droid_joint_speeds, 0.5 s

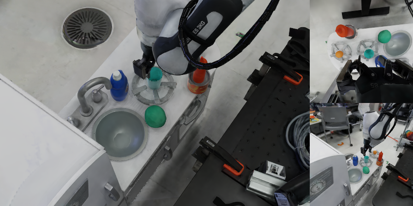R joints -10 60 8 -101 -23 158 17, 606 -3 127, -1 -1 -100, 3 100 -1, 71. Camera 277 413 1077, 25 -31 -92, -78 -62 0

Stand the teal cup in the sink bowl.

[0.02, 0.09, -0.01, 0.09, 0.00, 0.00, 0.00, 0.17]
